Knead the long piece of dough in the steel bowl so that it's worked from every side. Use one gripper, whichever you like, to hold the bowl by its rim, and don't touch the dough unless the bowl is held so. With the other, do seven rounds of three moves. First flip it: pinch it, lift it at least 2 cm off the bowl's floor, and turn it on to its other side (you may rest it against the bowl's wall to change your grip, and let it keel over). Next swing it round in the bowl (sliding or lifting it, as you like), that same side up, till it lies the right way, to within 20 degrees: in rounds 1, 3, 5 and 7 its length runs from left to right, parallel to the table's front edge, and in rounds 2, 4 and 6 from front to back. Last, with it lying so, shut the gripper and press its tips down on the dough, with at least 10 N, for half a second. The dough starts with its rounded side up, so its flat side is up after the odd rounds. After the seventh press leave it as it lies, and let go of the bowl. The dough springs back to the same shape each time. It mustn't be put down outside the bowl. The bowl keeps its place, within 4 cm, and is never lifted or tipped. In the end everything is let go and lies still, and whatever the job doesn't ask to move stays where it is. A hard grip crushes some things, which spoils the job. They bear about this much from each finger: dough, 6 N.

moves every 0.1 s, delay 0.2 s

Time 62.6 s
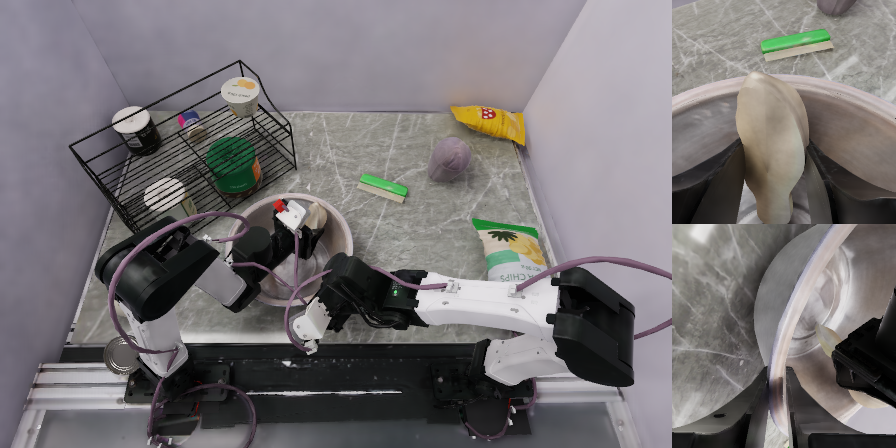C560 R494697322440576523447440560015 L489696363562510578578498438044

L502504502499501501513
L501508501498501503500
L501509501497501503500
L500509500497501503500
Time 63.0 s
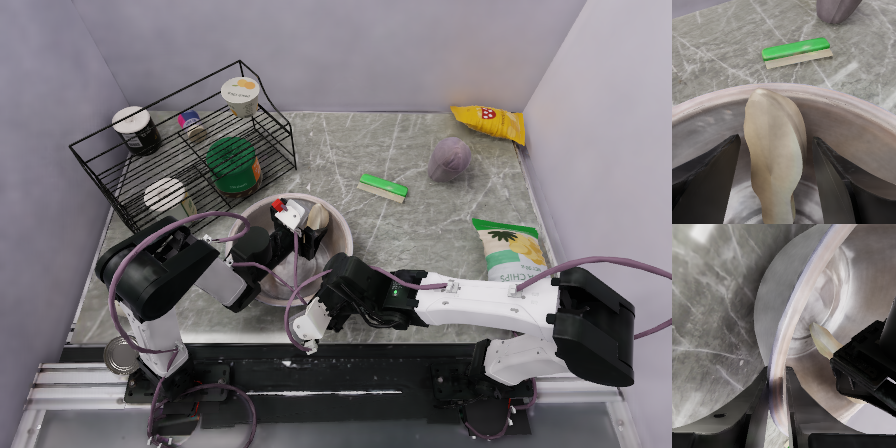C560 R494697322440576523447440560015 L489694364562507578578498438060

L500509499497501503500
L500509498497501503500
L500507498498501502500
L500504499
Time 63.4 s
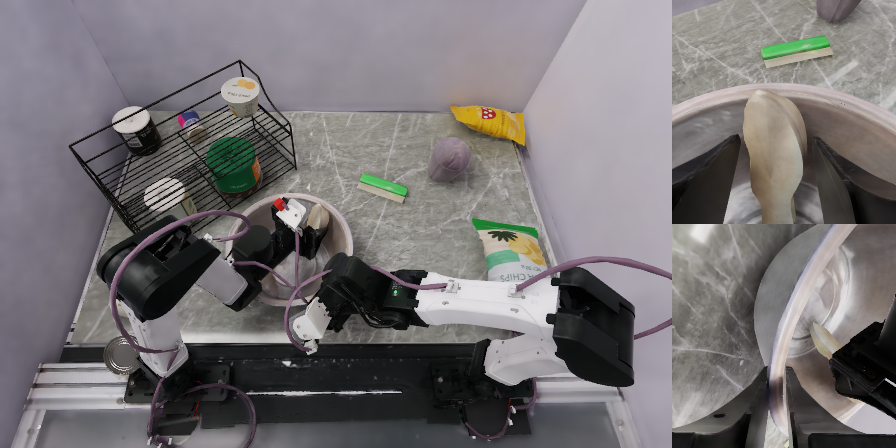C560 R494697322440576523447440560015 L489696364562509578578498437060

hold
hold
hold
hold
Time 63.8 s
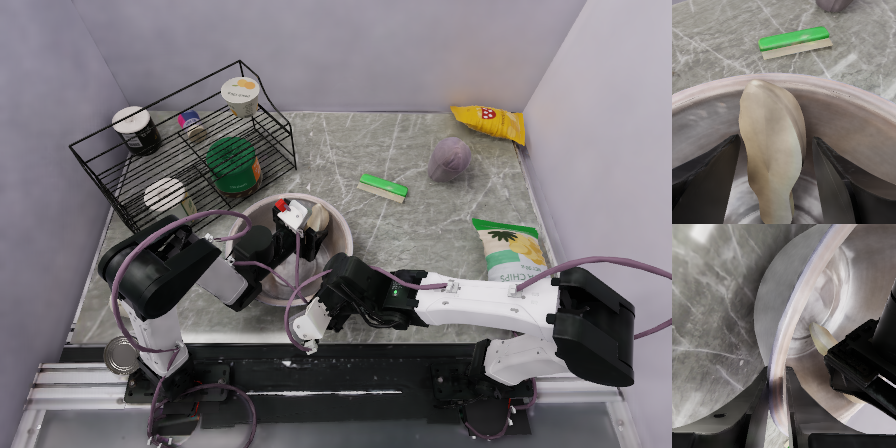C560 R494697322440576523447440560015 L489697363563511577577498437060

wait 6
L500501499499500501500
L499504499497500502500
L499508498495500504500
L498510497492500506500
L498509496489500508500
L497506495488501510500
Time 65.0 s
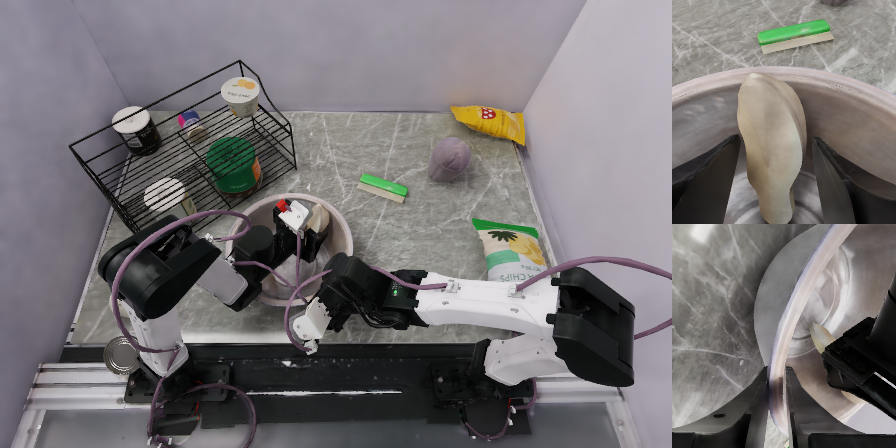C560 R494697322440576523447440560015 L489700363563516576577498437060

L496503494486501511500
L495506492483501514500
L493510490479501516500
L491512488476502518500
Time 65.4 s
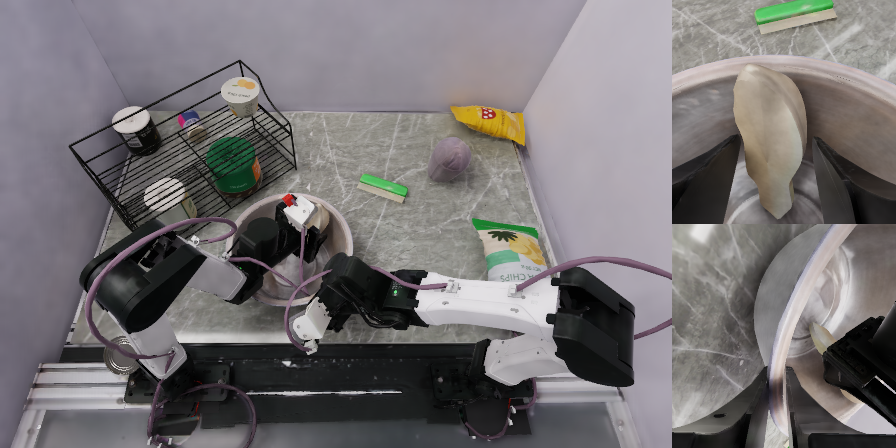C560 R494697322440576523447440560015 L489700363561529574577498437060

L490512487475502519500
L489511486474502520500
L487511485473501521500
L486509485473501521500
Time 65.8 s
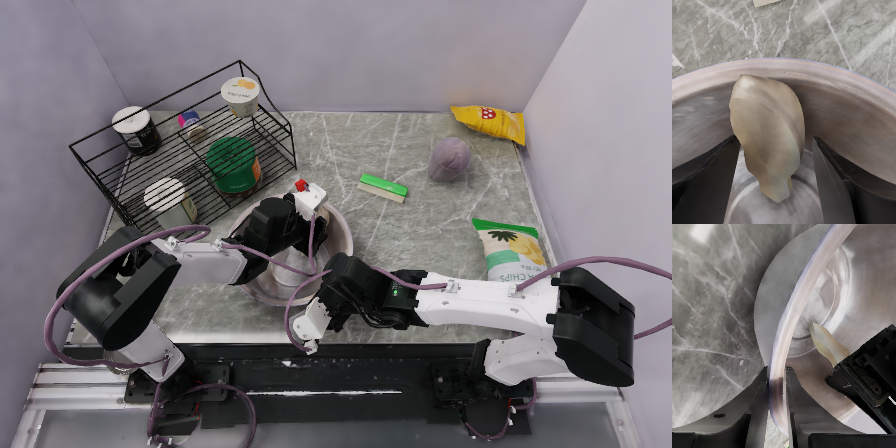C560 R494697322440576523447440560015 L490700363557550565576497435060

L485509484472501521500
L485514483471502522500
L484520482469502523500
L483519481469501524500
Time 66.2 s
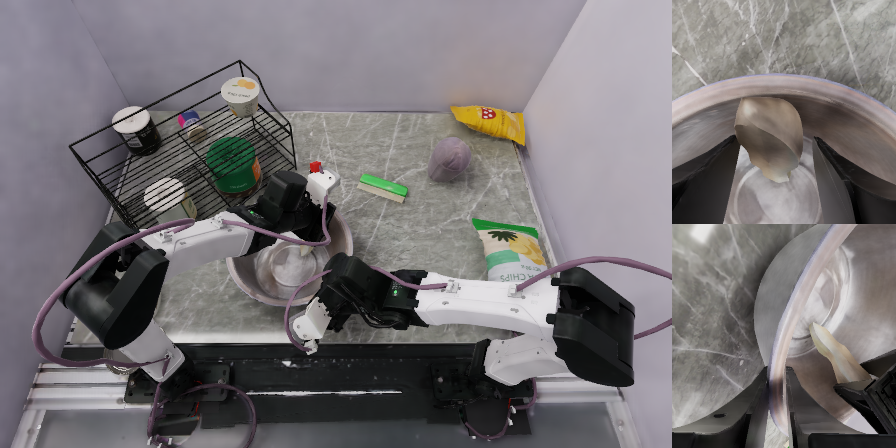C560 R494697322440576523447440560015 L491696364549569554576497435060

L483515482471501522500
L484511483474501521500
L485509484477501518500
L486509485479501517500
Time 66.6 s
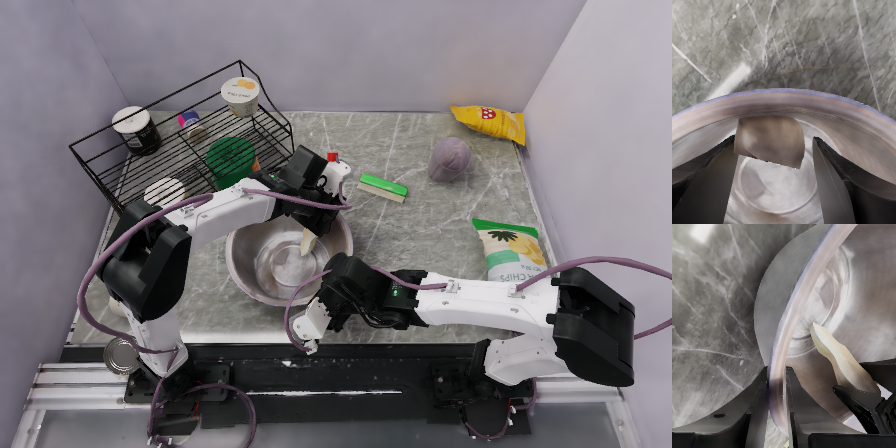C560 R494697322440576523447440560015 L491698365536586536575496435060

L487507486482501514500
L489506487484500512500
L490504488487500509500
L492504491490500507500
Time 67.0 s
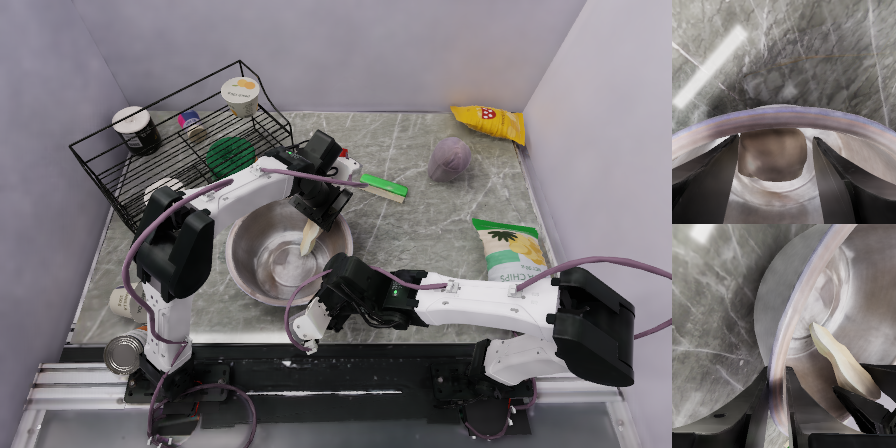C560 R494697322440576523447440560015 L491698366527593524575495434060

L493504492493500505495
L493504492495500504495
L493504492496500503495
L493503492496500503495
